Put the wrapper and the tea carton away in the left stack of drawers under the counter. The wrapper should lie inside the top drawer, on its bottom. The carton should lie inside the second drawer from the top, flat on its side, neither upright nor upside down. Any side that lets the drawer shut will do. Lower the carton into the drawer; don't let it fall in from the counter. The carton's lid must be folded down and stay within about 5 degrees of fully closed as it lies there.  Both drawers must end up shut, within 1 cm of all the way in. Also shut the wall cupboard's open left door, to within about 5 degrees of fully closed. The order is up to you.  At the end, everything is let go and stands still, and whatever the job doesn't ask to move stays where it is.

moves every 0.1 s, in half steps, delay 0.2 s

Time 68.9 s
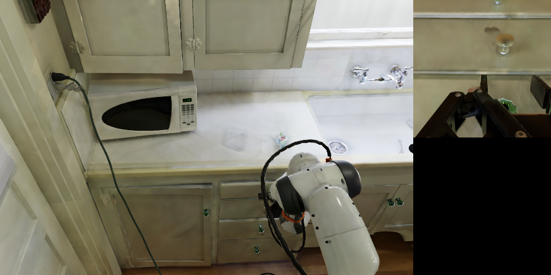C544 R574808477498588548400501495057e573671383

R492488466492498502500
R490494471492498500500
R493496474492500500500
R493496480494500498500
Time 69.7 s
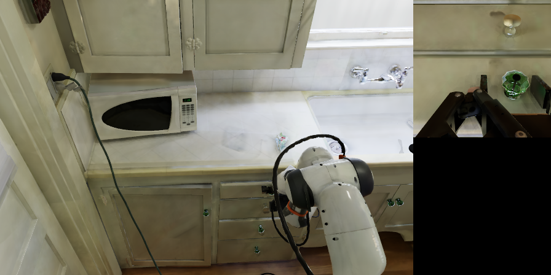C544 R574804481497587549400499495057e579668384

R495498476
R495498476
R495498476
R495498476
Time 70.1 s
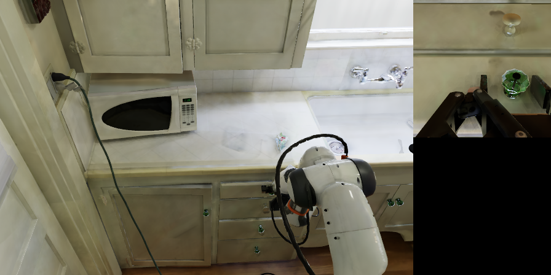C544 R574804481496587549400499494057e580668384

R497498476
R497498478
R499496480
R501496482
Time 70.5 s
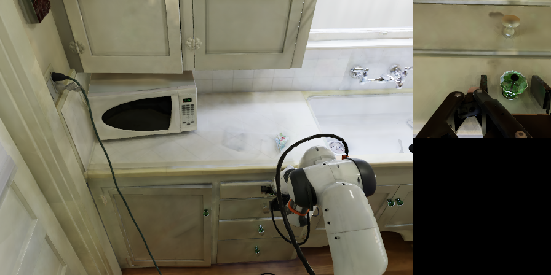C544 R574804480496588548400500492057e580667384

R501496486
R501498490
R500500496
hold
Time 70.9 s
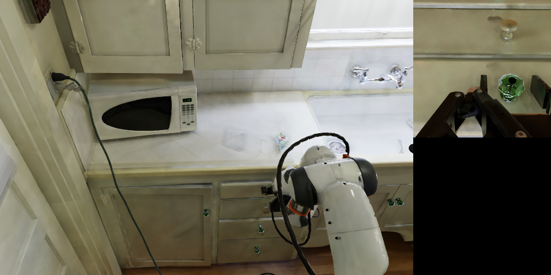C544 R574804478496588547400499494057e580666383

hold
hold
hold
R500502502500500498460
R500502502500500498460
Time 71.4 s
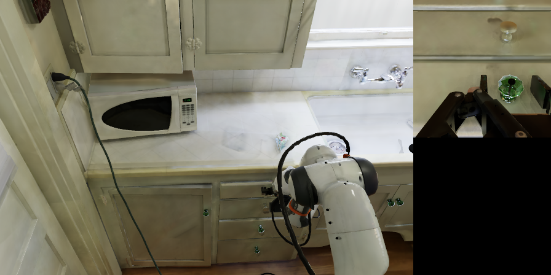C544 R574804477496589546400499494057e580665383

R498500502500500500460
R498500504500500500460
R498500504500500500466
R504500504500500500472
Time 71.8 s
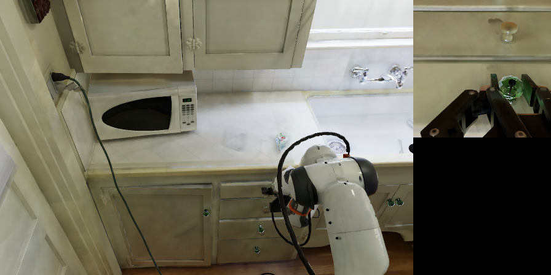C544 R573804477496589546400499494028e580665383

R504500504500500500472
R504500504500500500472
R504500504
R504500504
R504500504
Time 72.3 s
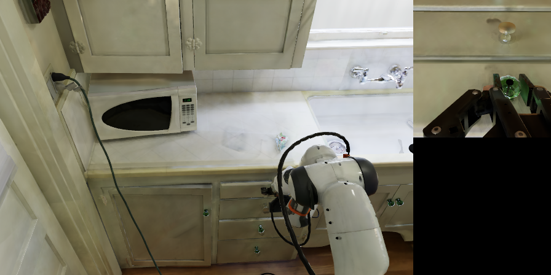C544 R573804477496589546400499494028e580665383

R504500504
R506500474498500498490
R507500444494500498490
R509500421492500498490
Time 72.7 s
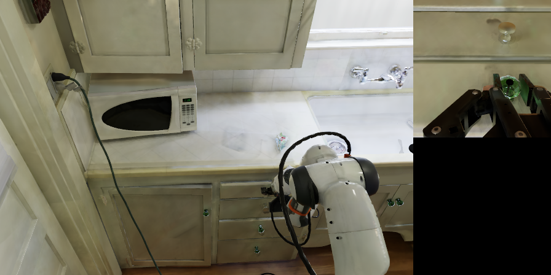C544 R573804477496589546400499494028e580665383

R510500393488500499490
R511500373486500499490
R512500369486500499490
R512500363486500499490
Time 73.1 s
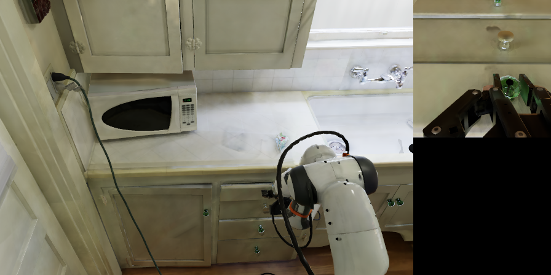C544 R574804470496590543400499494028e578662382

R512500361486502499490
R512500367486502499490
R512500367486502499490e470454474
R510500369486502499490e474456473
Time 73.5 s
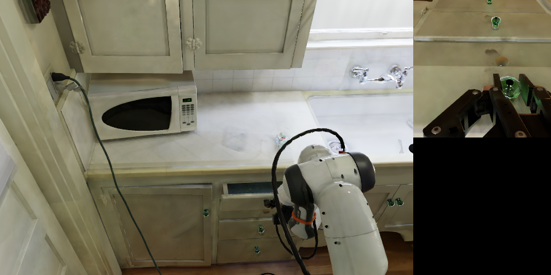C544 R575804456497592538400499493028e574657379

R511498375486502499490
R510498397490502499490
R509498407492502498490
R507498419494500498490
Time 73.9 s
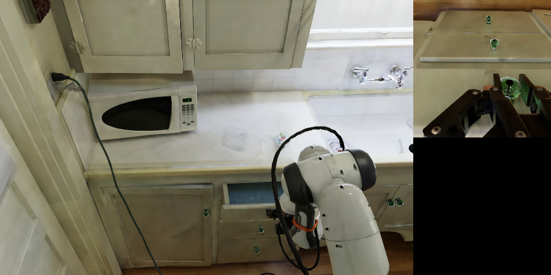C544 R575804443497595532400499494028e572653377

R508498427494500498490
R508498433
R507498440
R507498444496500498490e487484489
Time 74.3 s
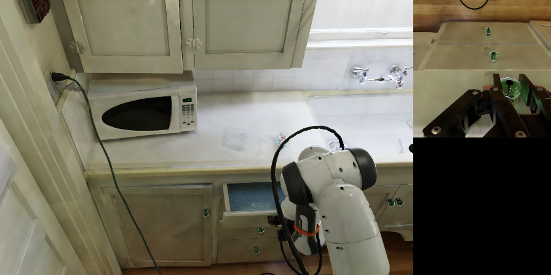C544 R576804436497595530400499494028e571651376

R507498448e491484488
R507498450
R507498450
R505498454
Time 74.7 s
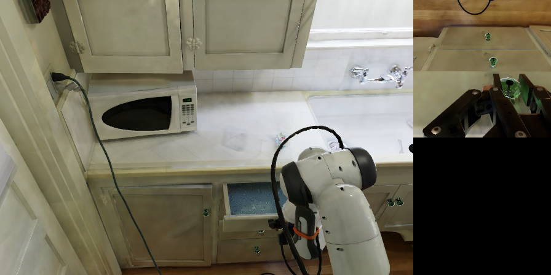C544 R576804432497596529400499494028e571649375

R506498460
R506498466e496490492
R504498472e496492494
R504498474
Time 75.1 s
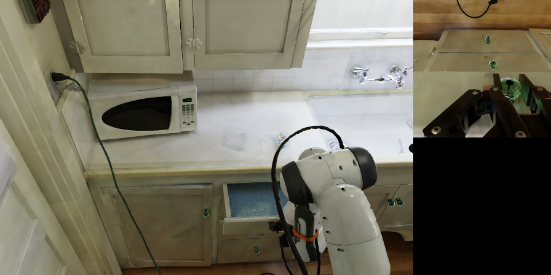C544 R576804430497596528400499494028e570649374

R505498476
R505498482
R504498492
R504498500
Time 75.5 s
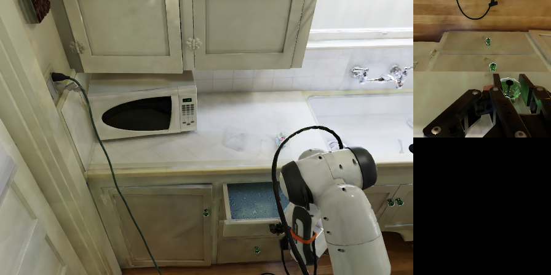C544 R576804426498596528400499494028e570648374

R502498506
R502498508
R502498508
R502498508
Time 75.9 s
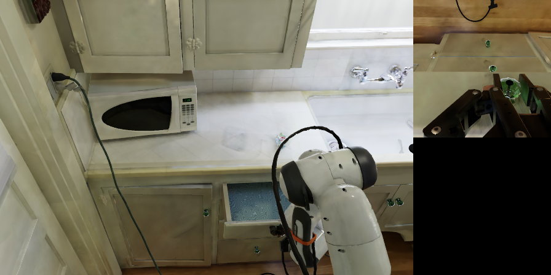C544 R577804425498596527400499494028e570648374

R502498508
R502498508
R502498508
R502498508
R502498508500500500523
R502498508500500500523
R502498508500500500523
R498498506498500500515
R496498504498500500506
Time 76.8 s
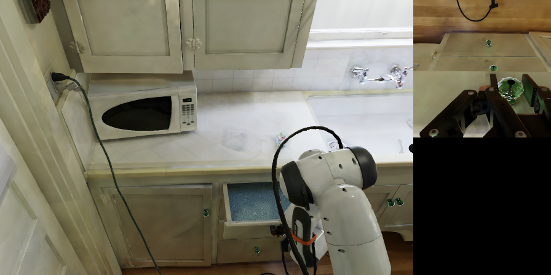C544 R577804426498596528400500494045e570648374

R492498502
R490500501
R490502499
R494502496
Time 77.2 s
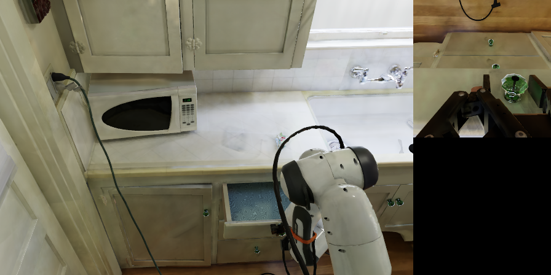C544 R578804427499596527400500494051e570647374

R498502496
hold
hold
R498454496496502500500
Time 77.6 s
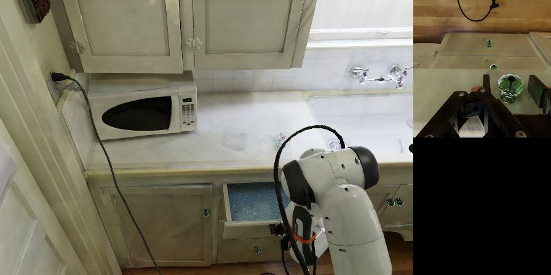C544 R577804426498596527400500493051e572647373

R498408492492502500500
R500364500490504501500
R506338506490506501500
R512368501494506500500
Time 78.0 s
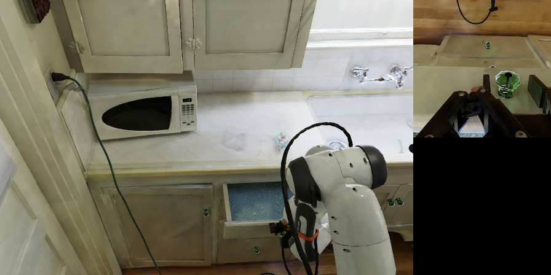C544 R576798427498597523400500492051e578640369

R515378515496506500508
R508392532494508500508
R497398552494510502512
R494396570494510502507
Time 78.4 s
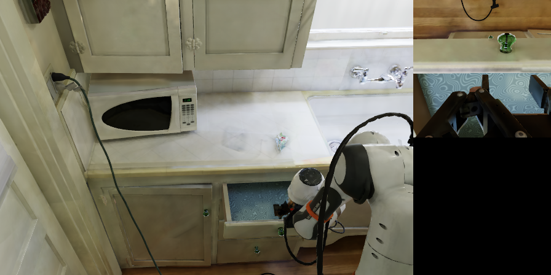C544 R579776433500598522400501497059e594625356

R493396583494510504511
R489398587494510504507
R487402593494510506511
R485404595494512506507
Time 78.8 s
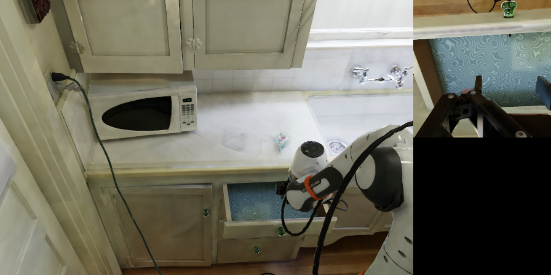C544 R582758445503598520400502503072e599619349

R486414605494512508512
R484424613494512508507
R482450611495510510506
R474476610495508512500
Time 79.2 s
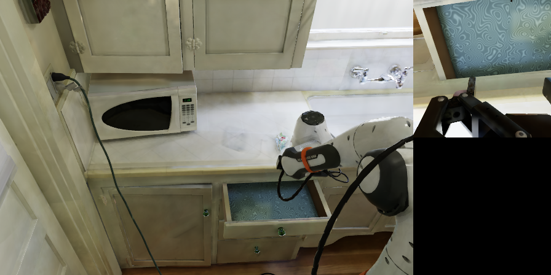C544 R585740460506598520401504510087e598619348

R468500608495506512500
R465522582493504512500
R467532586495504512500
R469534594495506510500
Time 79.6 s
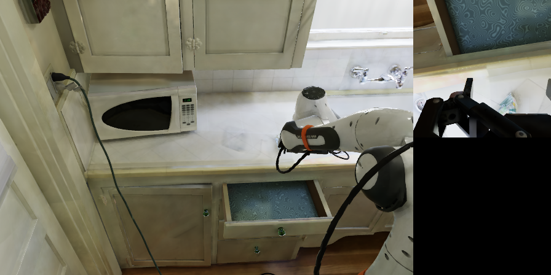C544 R586731474507598519401504514088e599622352

R472532606495506510500
R471534588496504508500
R471540592496504508500
R473546596496504506500
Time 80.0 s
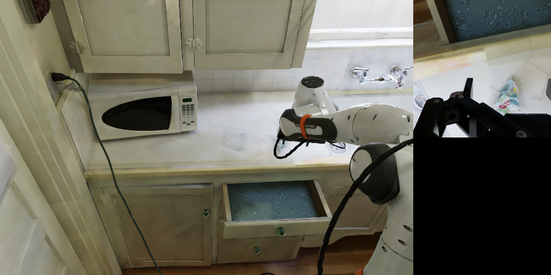C544 R587730485505598518401502516088e600628360

R474546604496504506500
R473546590496504504500
R471550584
R470550576
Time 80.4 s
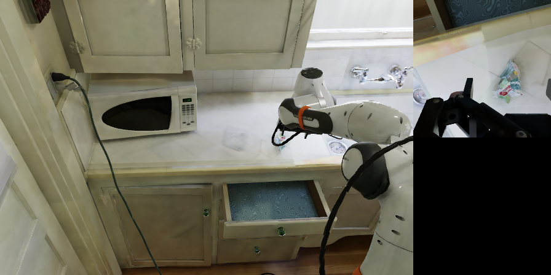C544 R587729496504598518402501520088e600636368

R470548572498500504500
R470546564
R469546556
R469546548
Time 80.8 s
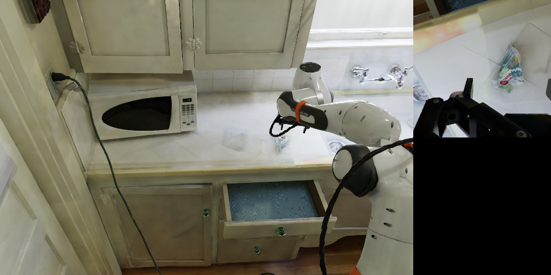C544 R588730503504598517402500522088e599645374

R466546542498496502500
R466546540
R464546538
R464548536
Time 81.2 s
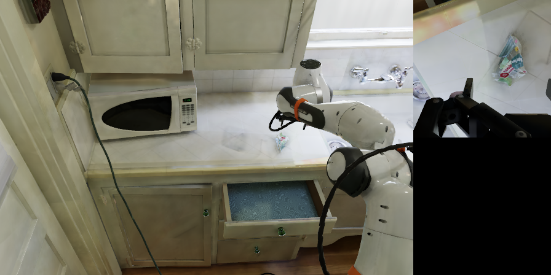C544 R589730508504598517403500523088e598651377

R464548530
R463548524
R463546518
R463544514
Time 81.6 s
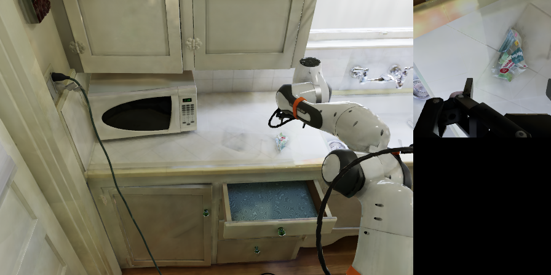C544 R589730511503598517403499524088e597655379

R463544512
R463544512
R465540510
R472530508
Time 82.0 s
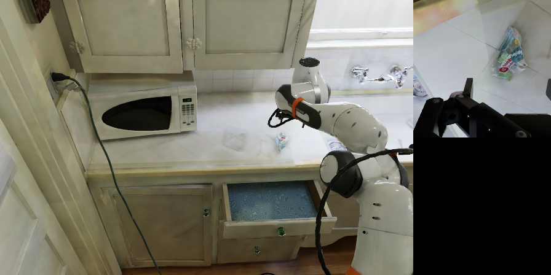C544 R588732511504598517403500522088e596657380

R486514507
R498500504
R504492502
R502492500
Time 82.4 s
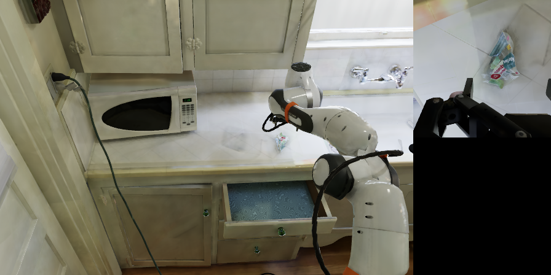C544 R584737513504599516402500521088e593661382

R500496496
R500500494
R500502494
R500500494
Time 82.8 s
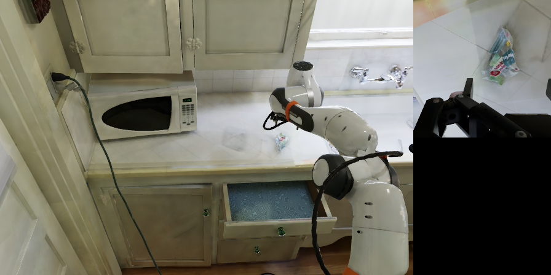C544 R584736513503598517402499521088e594661382

R500500494
R500502494
R500502494
R500500494
R498498496
R498496496
R498496498
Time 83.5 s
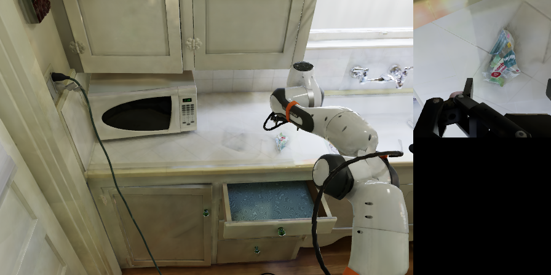C544 R585736513503599516402499521088e594661382

R498496498
R500496498
hold
hold
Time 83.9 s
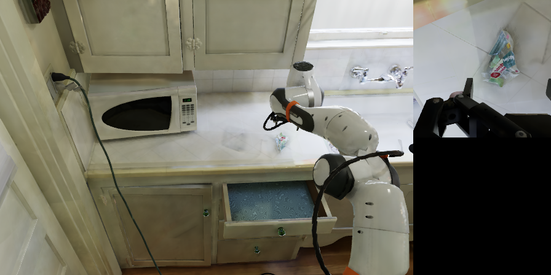C544 R584736512503599516402499521088e594660382

hold
hold
hold
hold
